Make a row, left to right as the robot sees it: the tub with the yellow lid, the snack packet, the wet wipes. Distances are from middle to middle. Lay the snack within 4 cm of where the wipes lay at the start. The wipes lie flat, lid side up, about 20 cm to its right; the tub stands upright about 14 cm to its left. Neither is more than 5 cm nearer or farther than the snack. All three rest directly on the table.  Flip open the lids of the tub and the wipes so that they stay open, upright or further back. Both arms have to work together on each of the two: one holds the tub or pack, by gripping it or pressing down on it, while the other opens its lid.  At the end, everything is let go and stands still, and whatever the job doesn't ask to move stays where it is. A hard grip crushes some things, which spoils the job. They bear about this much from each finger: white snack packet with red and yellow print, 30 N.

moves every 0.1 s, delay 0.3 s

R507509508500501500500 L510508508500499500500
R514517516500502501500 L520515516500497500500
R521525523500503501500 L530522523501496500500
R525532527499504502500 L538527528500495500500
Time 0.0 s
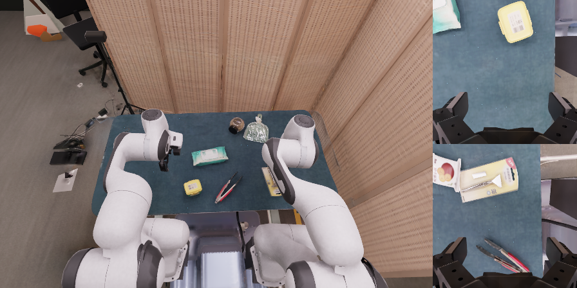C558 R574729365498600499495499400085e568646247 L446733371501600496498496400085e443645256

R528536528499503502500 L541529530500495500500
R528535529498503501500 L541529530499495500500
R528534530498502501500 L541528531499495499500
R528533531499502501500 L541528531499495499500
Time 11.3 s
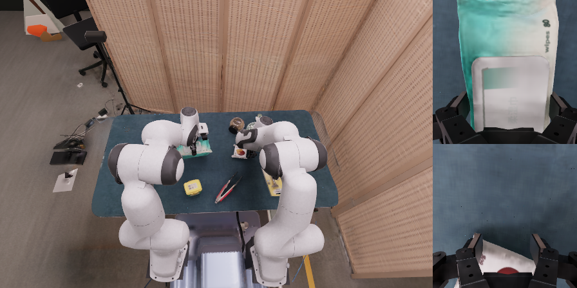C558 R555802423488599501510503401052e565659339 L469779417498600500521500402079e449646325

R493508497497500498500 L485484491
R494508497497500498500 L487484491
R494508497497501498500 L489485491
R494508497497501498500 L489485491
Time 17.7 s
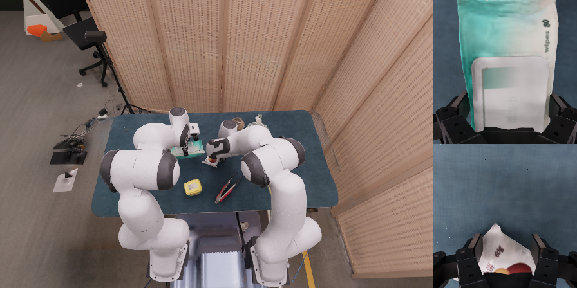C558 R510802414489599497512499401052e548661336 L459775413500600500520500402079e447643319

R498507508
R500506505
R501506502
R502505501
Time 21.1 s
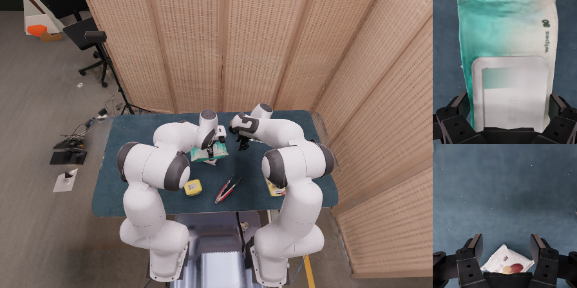C558 R538779423469595495510498401052e565652329 L494777411500600501520501402078e455646323

R528486494501496515500 L544511509
R532487496501496516500 L549511509
R525490498501496513500 L540510509
R528492499501496514500 L543512508
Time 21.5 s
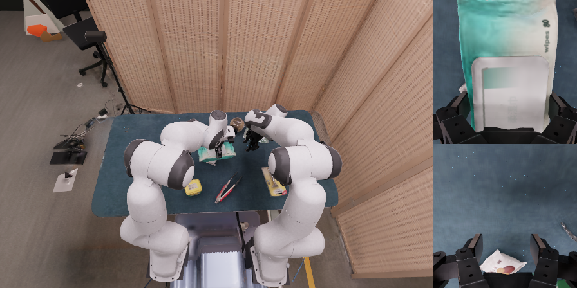C558 R549778421460591492512497401052e570652329 L506778412500600502520502402078e458648327

R529492500501496515500 L544514508
R533492501501496517500 L549515508
R526491501501497514500 L540514508
R529491502501497515500 L542519508
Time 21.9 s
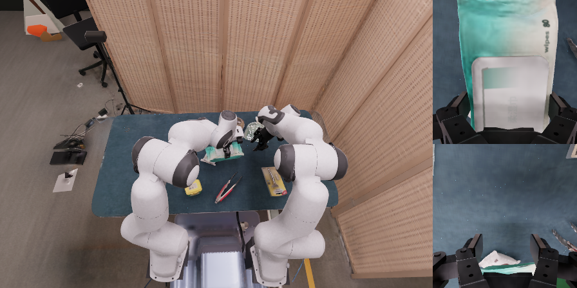C558 R559778421451587490514496401052e576653331 L517779412500600502520502402078e462651330

R529490503502497516500 L543523508
R533489504502496517500 L547526508
R526489504502497515500 L538523508
R528489505502497515500 L537529508
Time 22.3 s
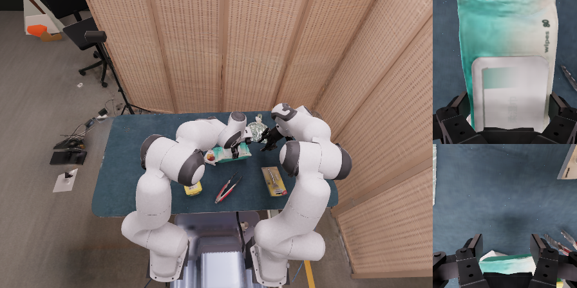C558 R570778421442581487515495401052e582657335 L528781412500600502520502402078e467654333

R530489506503497516500 L536534509
R534488507503497517500 L537539510
R526488507503497515500 L530534510
R515488506504498511500 L521531510
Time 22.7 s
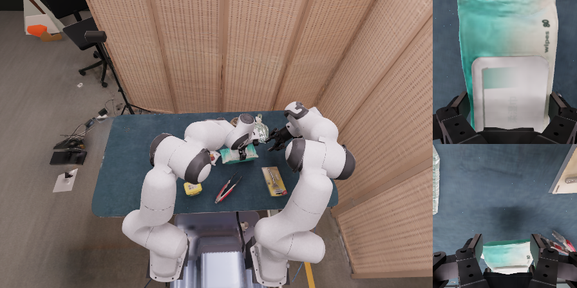C558 R581779422434574485517495402052e589663339 L539786412500600501520501402078e472660338

R503488506504498508500 L512527511
R494485505505498506500 L506523512
R492483504505498506500 L504521511
R483486501505498505500 L505520510
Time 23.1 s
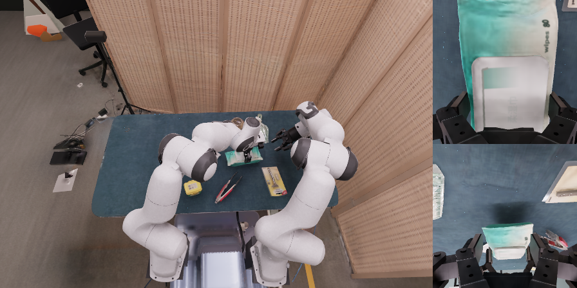C558 R590780423428568483518495402052e595669342 L546793412500600500520500402078e477665342

R477492498504499504500 L506519509
R471499494502499502500 L507518509
R466503491 L507518509
R465506489 L507516509501499498514
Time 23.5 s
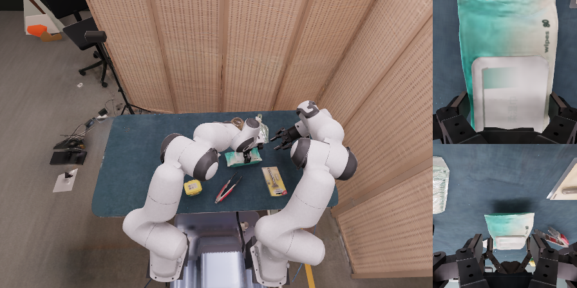C558 R588778424426565484519498402052e595670343 L545797413499600499520500402078e478668343

R466507489 L507514509501499498507
R467507488503502499500 L507509509501499498507
R468507488503502499500 L507505509
R478503489503502499500 L505507507
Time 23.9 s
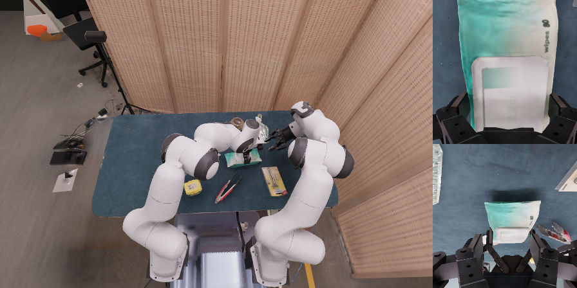C558 R579780423425563482522497402052e593670344 L545798413498600499520499402081e478669344

R481504489503502498500 L503503503
R484505490503502498500 L502499501
R485506490503502498500 L501495499
R488504491502502499500 L500498498
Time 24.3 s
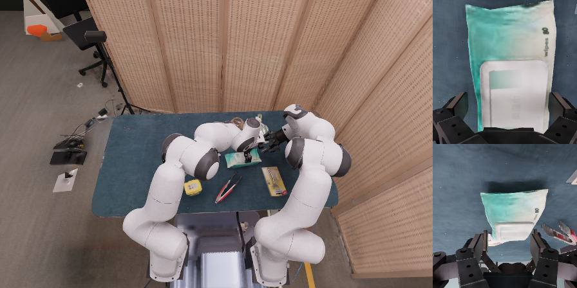C558 R571784422424563482522497402052e590669344 L547797414499600500520501402085e478669344

R490504491502502499500 L499500497
R492504493503502498500 L498503496
R493505494503501498500 L497505495
R493505494503501498500 L497505495497500500500
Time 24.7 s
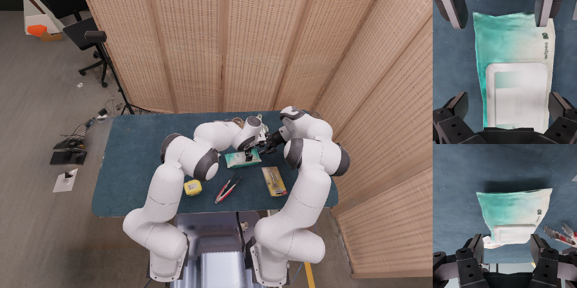C558 R567786421424563482521497402052e589669344 L548793416500600502520502402085e478667343

R492506494502501499500 L498505494497500500500
R492507494502502499500 L498504494497500500500
R494506495502502499500 L498506494497500500500
R496505495503502499500 L498507494497500500500
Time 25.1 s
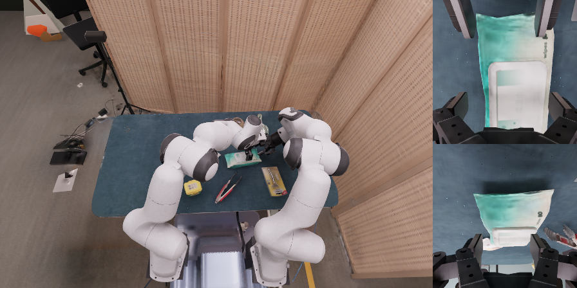C558 R565788420425563482521498402052e589669344 L548791416500600503520502402085e478667342

R497504496503501499500 L498509494497499500500
R498503497503501499500 L498510494497499500500
R498502497 L498511494497499500500
R498502497 L499511494497499500500
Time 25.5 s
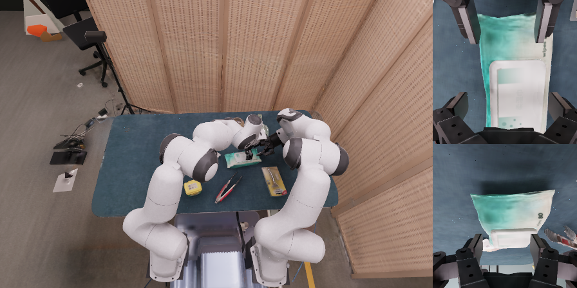C558 R564789419424563482521498402052e589669345 L548790416499600503520503402085e477666342

R498501496 L499510495497499499500
R498499496 L500509497
R499496497 L501507499
R500494498 L502505501
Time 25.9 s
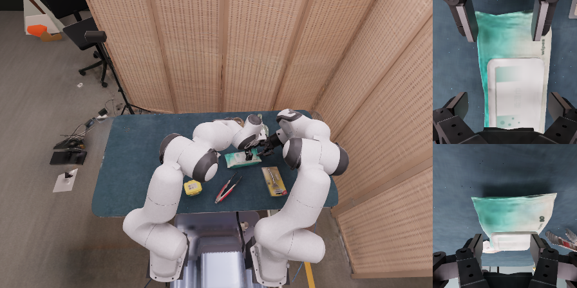C558 R564791419425564484521499402052e588669344 L547791415499600501520502402085e477666342

R501494499 L502502502
R501496500 L502500503
L502499504
L503499504
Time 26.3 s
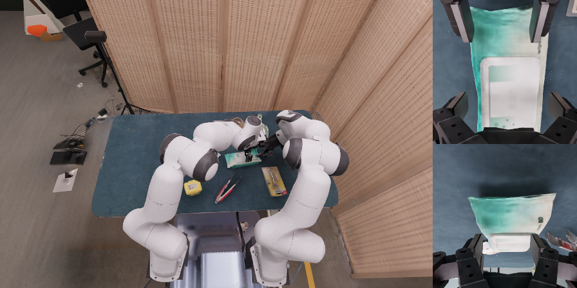C558 R563790419425564484520500402052e588668344 L547793413499600500521500402085e477666342

R500503500 L503499503
R500502500 L503500503
R500502501 L503500502
R500502501 L502501501
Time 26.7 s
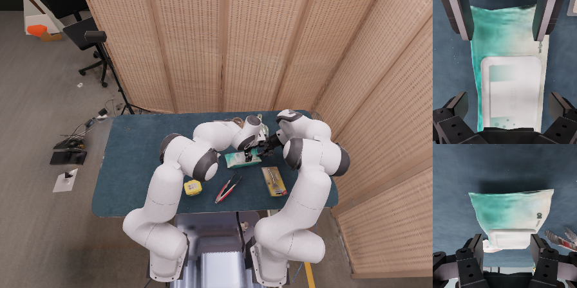C558 R564789418425564485520500402052e588667343 L547793414499600499522500402085e477667342

R500502501
R500502501
R500502501
R500502501
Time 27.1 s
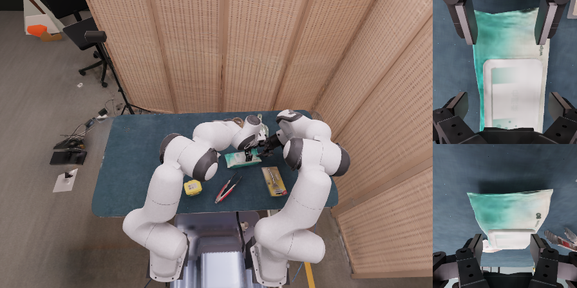C558 R564789418425564485520500402052e588667343 L547792414500600500521500402085e477667342

R500502501
R500502501
hold
hold
hold
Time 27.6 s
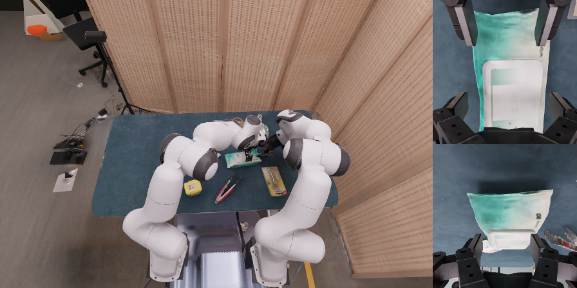C558 R564789418425564485520500402052e588667343 L547793414500600500521500402085e477667343

R501499502
R501499502
R497508498500500500492 L498499498508500502500
R494515494500500500492 L496498497516500503500
R494515493500500500494 L495498496516500504500
R495515493 L491495490519499505500
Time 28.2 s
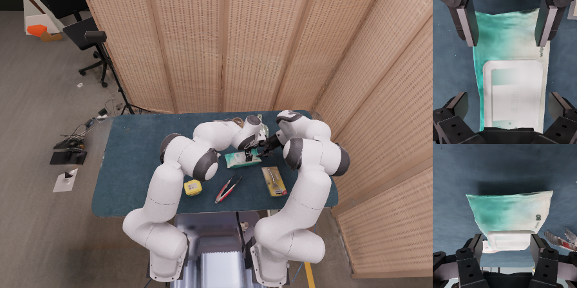C558 R564790418425564484520500402051e588667343 L548793415500600500521500402085e478667342

R497513495 L488491489523499506500
R498511496 L485487490527498506500
R498512496 L484486487529498506500
R498513496 L486490487521498503500
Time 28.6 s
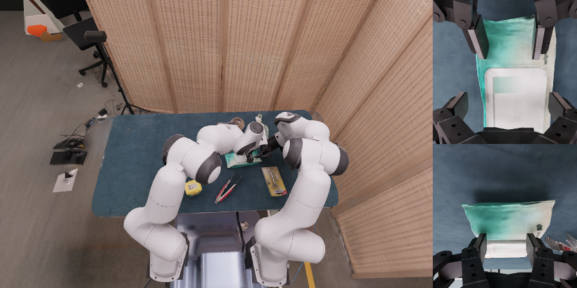C558 R562794417425564484520499402044e589669345 L549794415498599515519515403085e481666339

R498513496 L488495489512498501500
R498513496 L489496493506498500500
R498513496 L487496500504498500500
R498513496 L488496503503498500500
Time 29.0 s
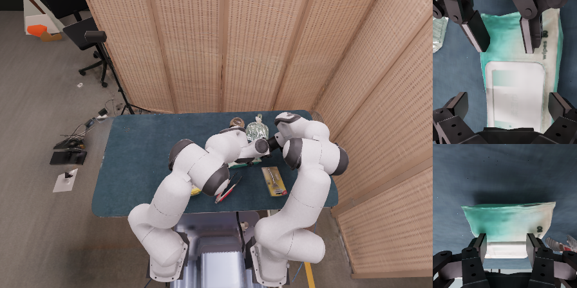C558 R562794417424564485520500402044e589669345 L548794413492592538517538409085e487663331

R499513495 L490495503503498500500
R499512495 L492496503
R499511494 L493496504
R499511494 L493496505
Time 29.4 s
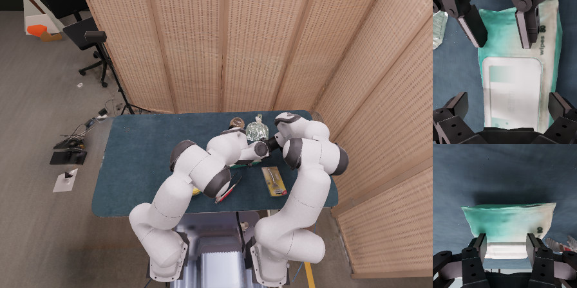C558 R562794417424564485520500402044e589669345 L547794413492592539518540410085e488663330

R499511493 L493496507
R499510493 L493496509
R499510493 L493496508
R499510493 L494496508
R499510493 L494497507
R499510493 L494497506
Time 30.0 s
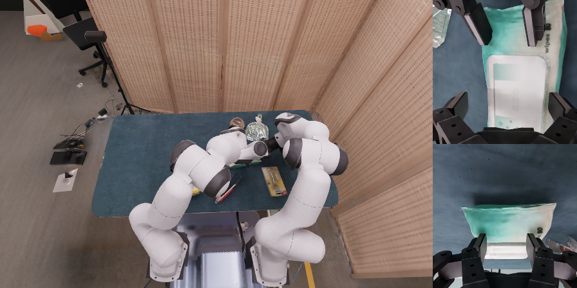C558 R562795417424564485520500402044e589669345 L546794414492591540518541410085e487663330

R499510493 L494497506
R499510493 L495497506
R499509493 L495497505
R499509493 L495497504
R499510493 L496498503
R499510492 L497498502
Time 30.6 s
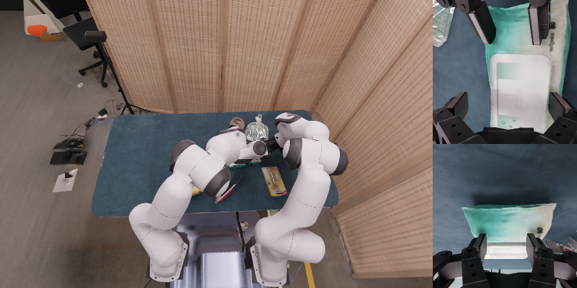C558 R562795417424564485520500402044e589670345 L545794415492591540518541411085e487663330

R499510492 L498498501
R499509491
R499509491 L501498498
R499509491 L501498498
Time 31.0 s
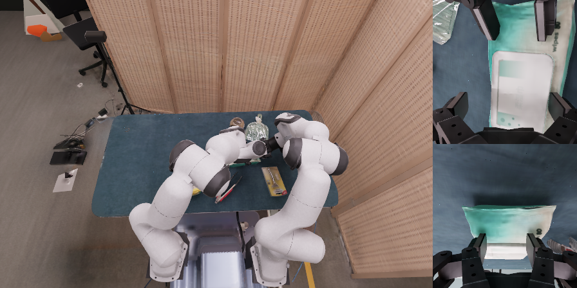C558 R562795418424564486519501402044e589670345 L544794416491591541519542411085e487663330

R499509491 L501499498
R499509491 L501499498
R499509491 L501499498
R499509491 L501499498
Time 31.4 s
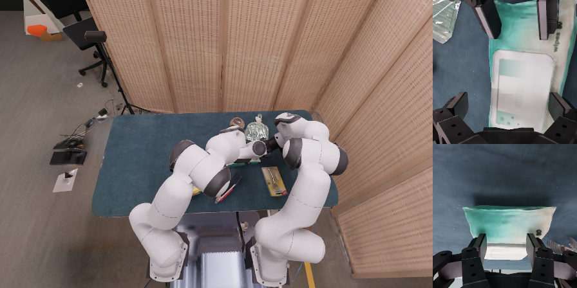C558 R562795418424564486519501402044e589670345 L544793416491590542519543411085e487663330

R499509491 L501499498
R499509491 L501499498
R499509491 L501497500499502500500
R499509491 L500496502
R499509491 L500494502
R499509491 L500491502
R499509491 L500487503
R499509491 L499484504
R499509491 L498482507
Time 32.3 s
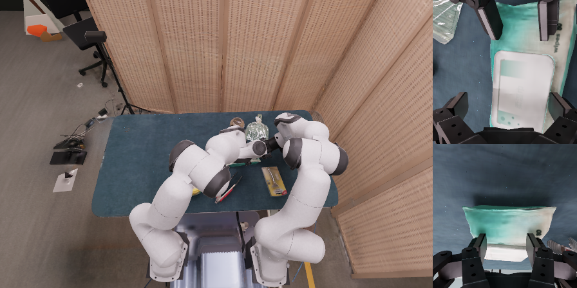C558 R562795418424564486519501402044e589670345 L544792416491590542519543412085e487662329

R499509491 L496481508
R499509491 L494482510
R499509491 L494484511497501502500
R499509491 L496489500497501502500
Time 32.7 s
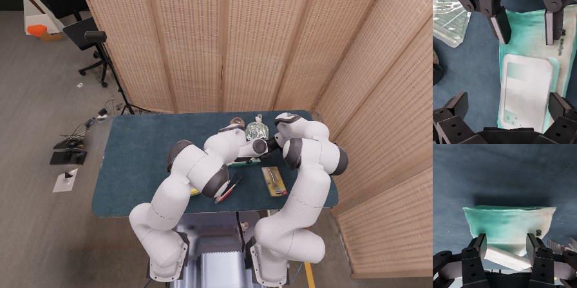C558 R562795418424564486519501402044e589670345 L545788418493590543518544412085e485661328

R499509491 L499494489497501502500
R499509491 L501506481496501502500
R499509491 L501516476496501503500
R499509491 L498524481496500503500
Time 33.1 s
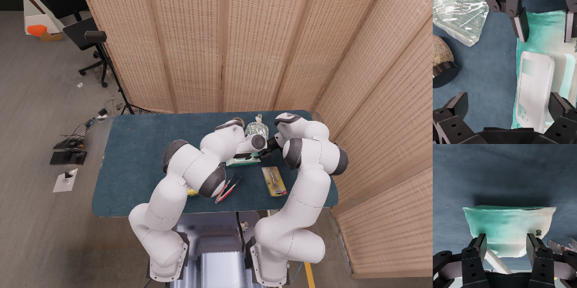C558 R562795418424564486519501402044e589670345 L544782421494589544518545412085e483658328

R499509491 L498528488497500502500
R499509491 L497526501
R499509491 L498523511
R499509491 L499514518
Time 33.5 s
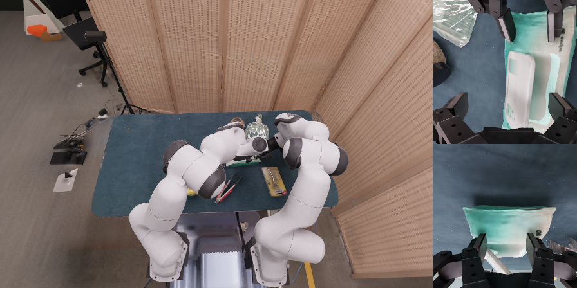C558 R562795418424564486519501402044e589670345 L545784416493590543517543411085e483658327

R499509491 L500506523
R499509491 L502496524
R499509491 L503490523
R499509491 L502489522
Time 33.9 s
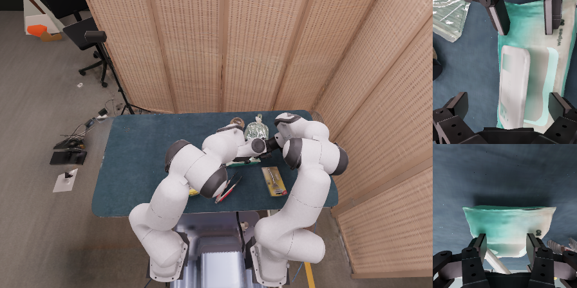C558 R562795418424564486519501402044e589670345 L543788417492590542518543411085e484660328

R499509491 L502488521
R499509491 L500490523497501502500
R499509491 L499492524497501502500
R499509491 L499496519497501502500
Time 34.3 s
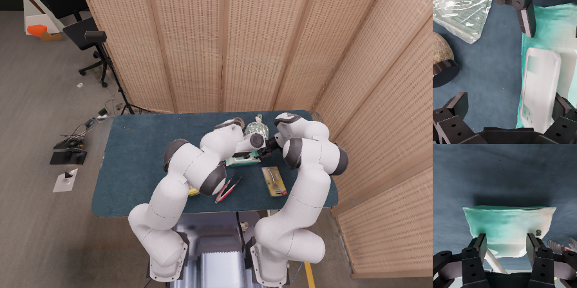C558 R562795418424564486519501402044e589670345 L542784424493590544518544412085e483660330

R499509492 L500501517496501502500
R499509493 L500505515496500502500
R499509493 L501508515496500502500
R499509493 L502509514496501502500
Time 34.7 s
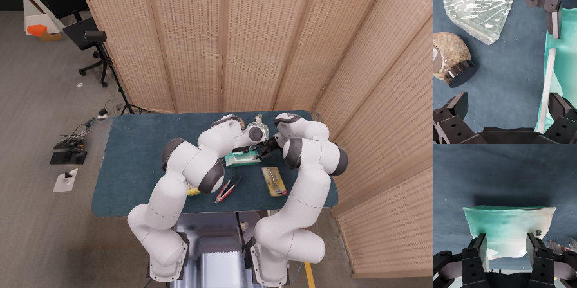C558 R562795418424564486519501402044e589670345 L541779431493589545518545413085e482660331

R499509493 L502511513496501502500
R499509493 L503512512496501502500
R499509493 L503512512496501501500
R499509493 L503513512496501501500
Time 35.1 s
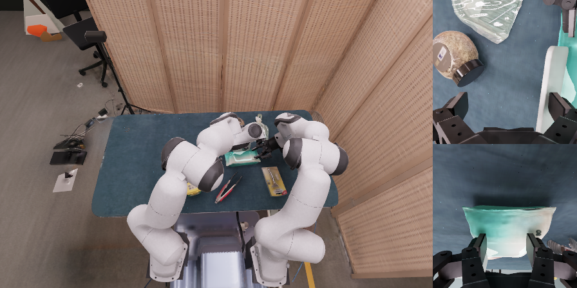C558 R562795418424564486519501402044e589670345 L540778434493589545518545413085e481661332

R499509493 L503512510496501501500
R499509493 L503511507496501501500
R499509493 L504511504496501501500
R499509493 L504510503495501501500
